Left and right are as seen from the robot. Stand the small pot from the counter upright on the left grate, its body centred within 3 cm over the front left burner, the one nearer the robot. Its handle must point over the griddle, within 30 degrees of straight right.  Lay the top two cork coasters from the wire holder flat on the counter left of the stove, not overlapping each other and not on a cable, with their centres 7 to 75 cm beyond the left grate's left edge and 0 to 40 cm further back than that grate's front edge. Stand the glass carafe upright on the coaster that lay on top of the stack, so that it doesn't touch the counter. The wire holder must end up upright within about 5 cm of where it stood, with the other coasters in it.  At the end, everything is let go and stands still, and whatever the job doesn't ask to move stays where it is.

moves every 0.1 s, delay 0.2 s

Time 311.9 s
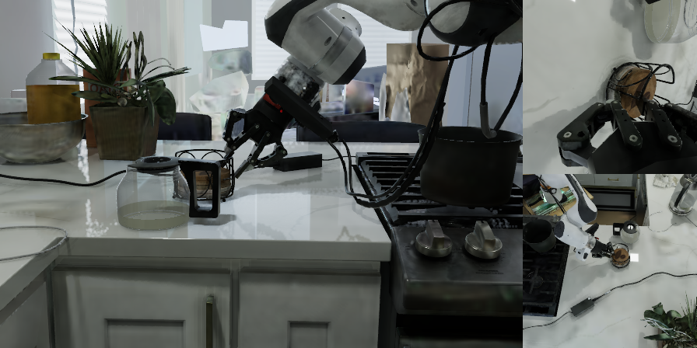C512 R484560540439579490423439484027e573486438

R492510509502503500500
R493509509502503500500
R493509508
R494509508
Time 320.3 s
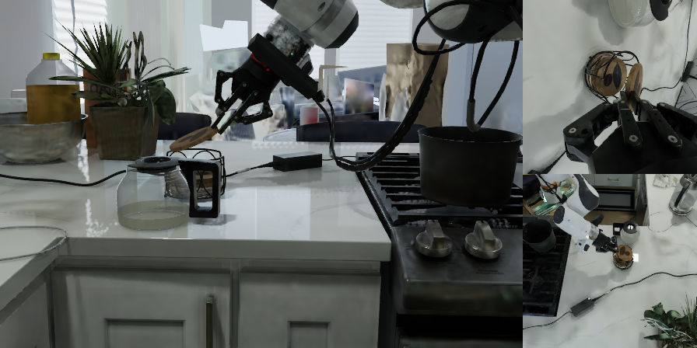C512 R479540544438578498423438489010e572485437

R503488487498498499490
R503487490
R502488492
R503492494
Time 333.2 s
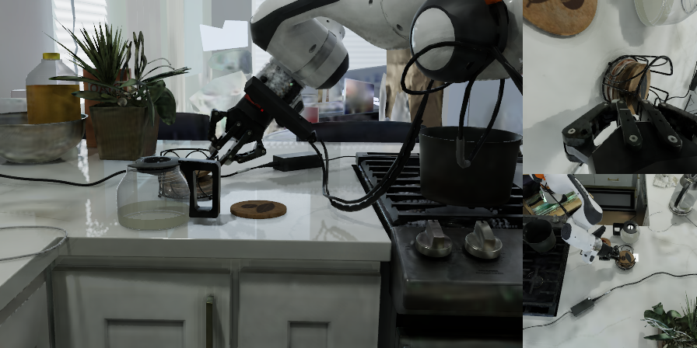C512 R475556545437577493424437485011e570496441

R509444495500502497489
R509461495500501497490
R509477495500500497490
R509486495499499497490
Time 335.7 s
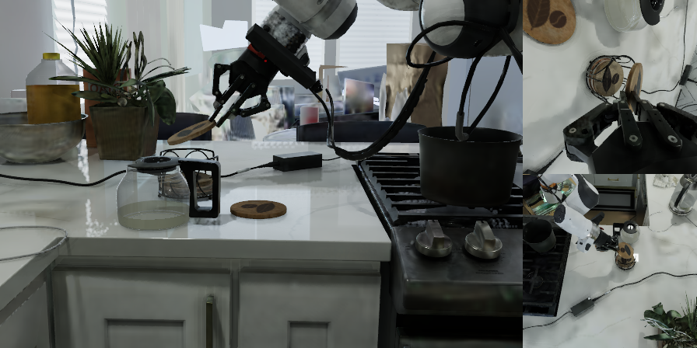C512 R478538544439579494422439488010e574489440

R583499511496500514490
R579508504496499515490
R569517497496498514490
R545532490497497511490
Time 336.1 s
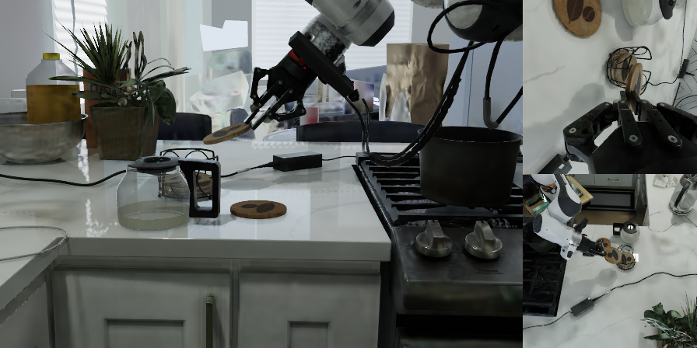C512 R501540552432573494428432491010e582485441

R525544487498497508490
R507552486499498506490
R497556490500499504490
R494547496501500503490
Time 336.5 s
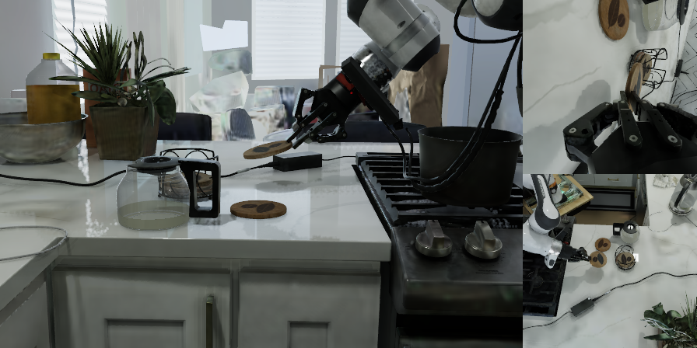C512 R515553550427568489433426493010e589483443

R495536500502501503490
R497519503503501503490
R497506505503501503490
R498499505503501503490
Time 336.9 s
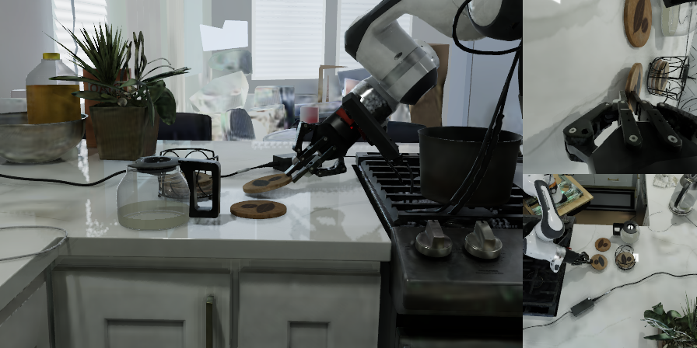C512 R514567548427567488433426493010e588486444

R498499504503502502490
R498499504502502502490
R498499504502502502490
R499499502
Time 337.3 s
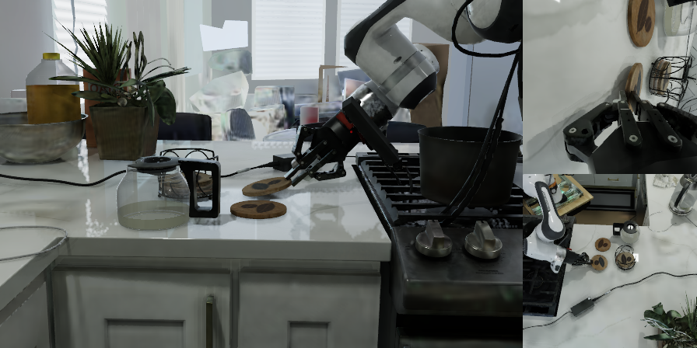C512 R513567549426567489434426492010e588486444

hold
hold
hold
R500498499
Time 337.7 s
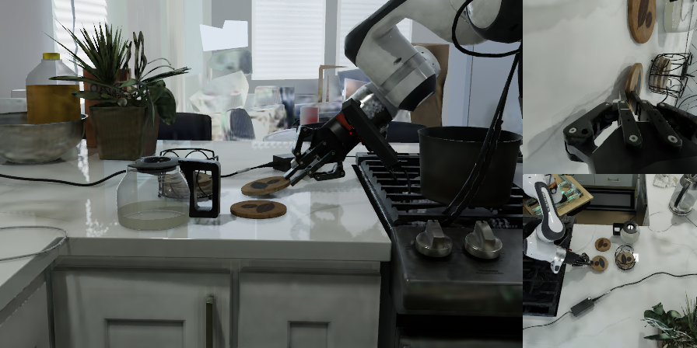C512 R513567550425566490435425492010e588486444

R500498499
R501498499
R501498499
R501498499
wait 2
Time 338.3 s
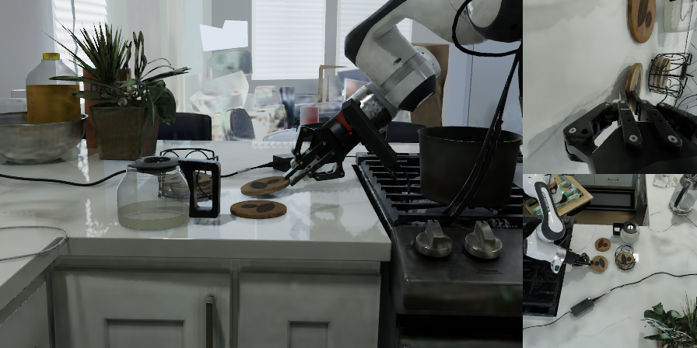C512 R513566550425566491435425492010e588486444

hold
hold
hold
R506501501500499500517
R511502502500499500517
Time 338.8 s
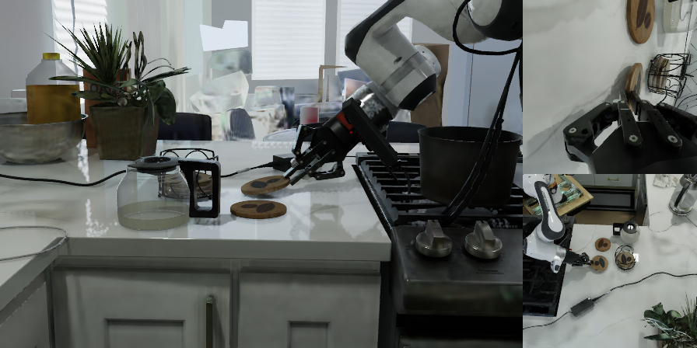C512 R513566549425566490435425492010e589486444

R513482502506494499517
R513462501511489498509
R506443492517483497500
R501432482520478495500
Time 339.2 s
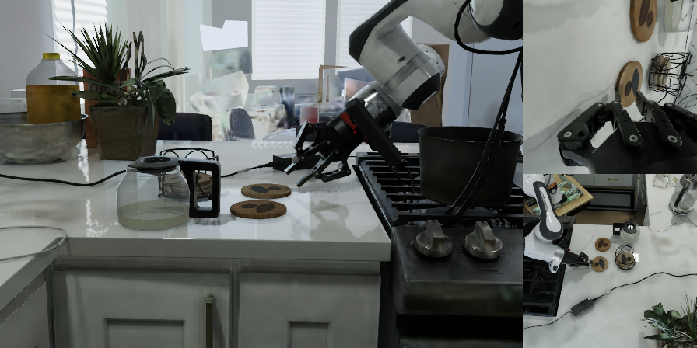C512 R516564551425566492435425487027e589483443

R489438463522476494500
R480450447523474492500
R470468431524474492500
R466480424525474491500
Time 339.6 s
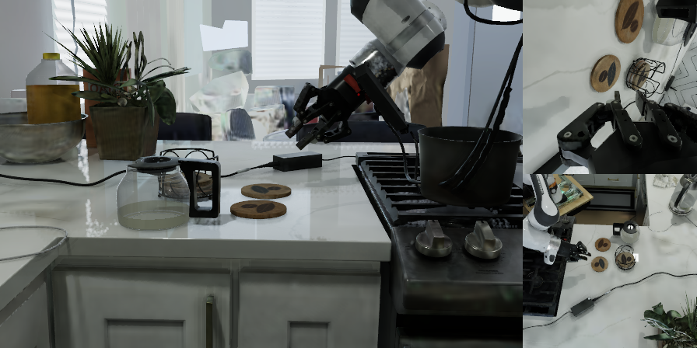C512 R513543546428569493439432458027e590474436

R467490424527475491500
R470495426527475491500
R474499431528475492500
R477501436528476492500
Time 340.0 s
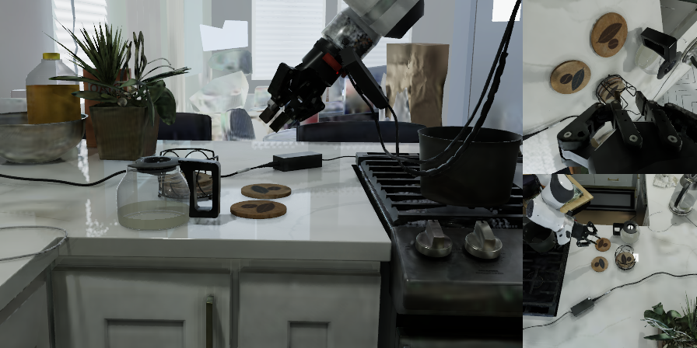C512 R499536526434575493451450429027e588461422

R479503442529476493500
R479504446529475493500
R479505449529475493500
R478505451529475493500
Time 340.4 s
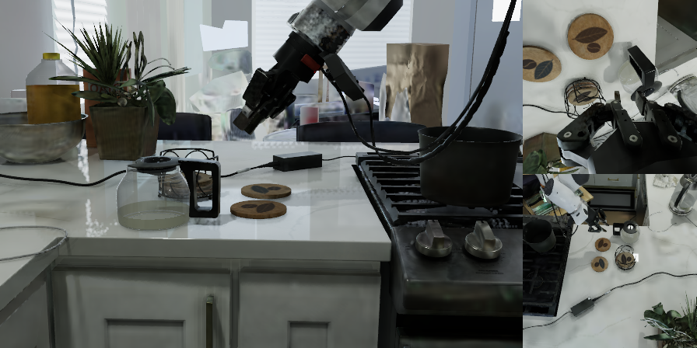C512 R490536507439579499469475408027e587453409

R487503467521482495500
R495501483513490496500
R502499497507495497500
R505498506504498498500
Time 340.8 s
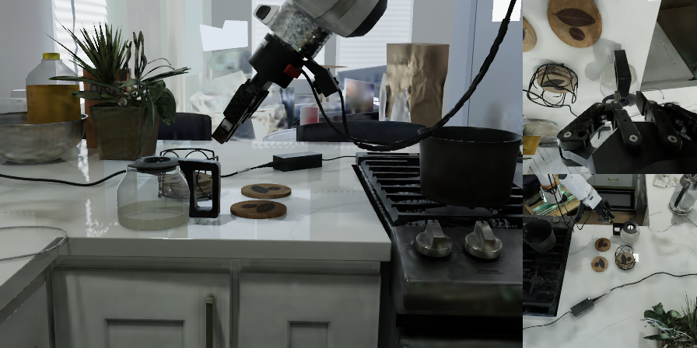C512 R483538494442581504486495401027e588450401

R503497508503499499500
R502497508
R501497507
R499498504
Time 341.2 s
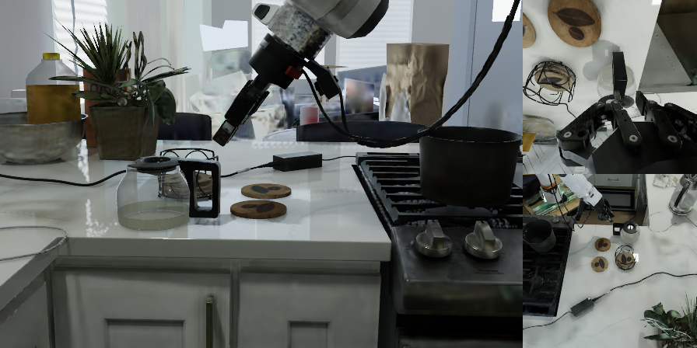C512 R484538494443582506489499401027e589449400

R498498503
R497498502
R497498502
R497499501
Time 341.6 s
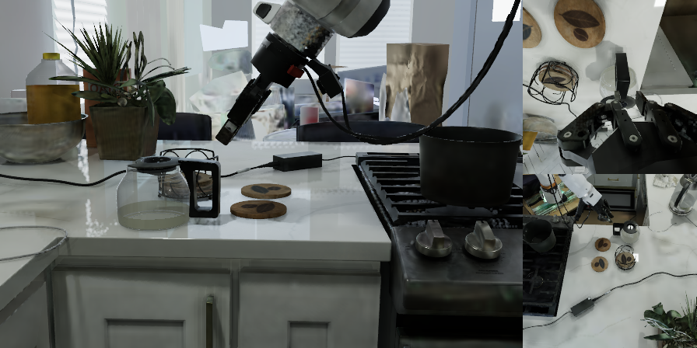C512 R485538495443582507489500401027e589449400

R498500501
R498502500
R498502500
R498502500
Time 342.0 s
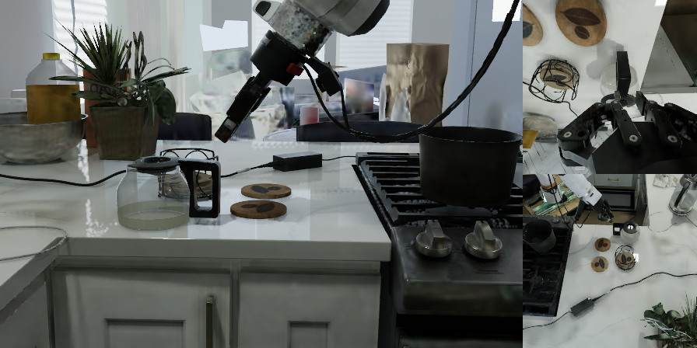C512 R484537495443582507489500401027e589449400

R498502500
R498502500
R499502500
hold
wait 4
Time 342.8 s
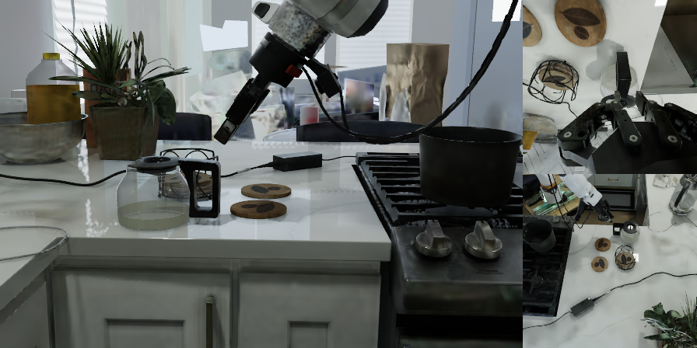C512 R484538495443582507489500401027e588449400

hold
R494514500499500500533
R488529502499500500533
R483538503499501500530
R478541505500501500521
R475538506501501501512
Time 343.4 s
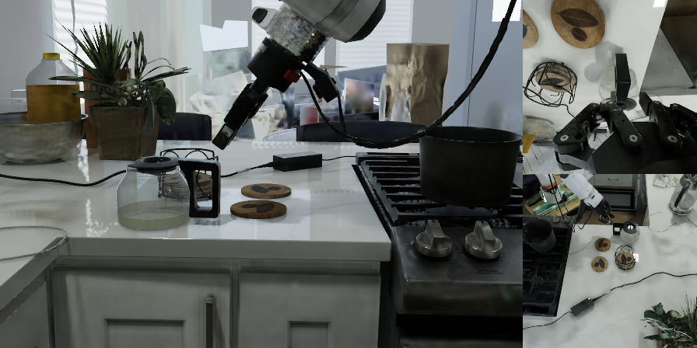C512 R483543494444583505489499401047e586451402

R474532507
R479520506502501503500
R486509506502501503500
R492501505502501503500
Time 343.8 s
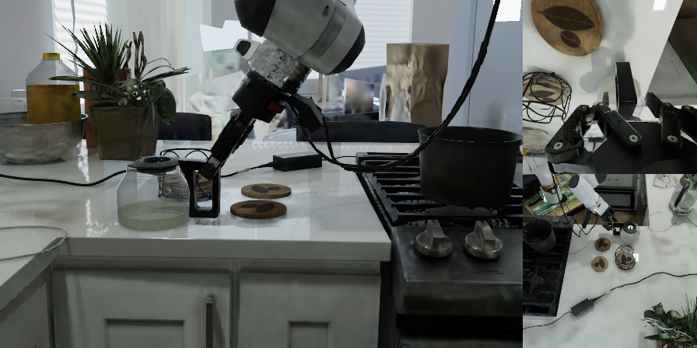C512 R477554495445584505489499401060e582454407

R495497504502500503500
R496496503501500503500
R497497502501500503500
R498498501
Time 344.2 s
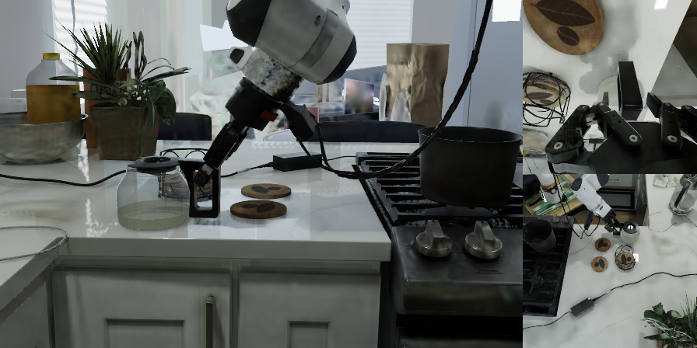C512 R476555496445583505489499401060e580456409

hold
hold
R502501501
R502501500
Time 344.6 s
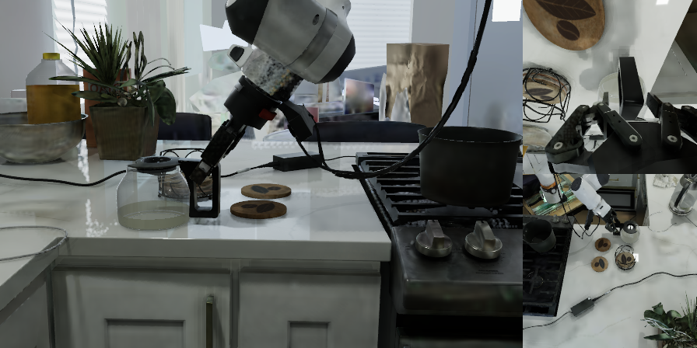C512 R475554496443582506489500401060e580456409

R502501500
hold
hold
hold
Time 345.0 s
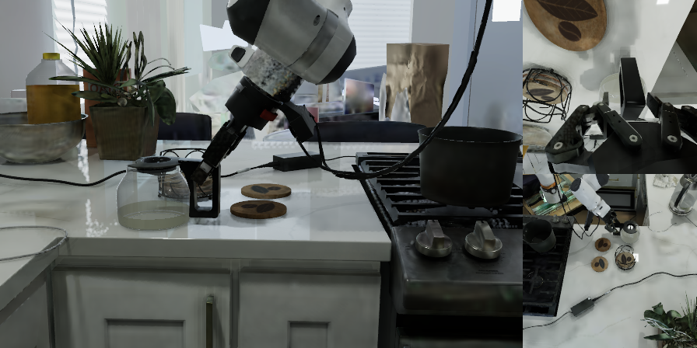C512 R475555497443582506489500401060e580456409

hold
R501500499500500500460
R501500499500500500460
R501500499500500500460
R501500499500500500460
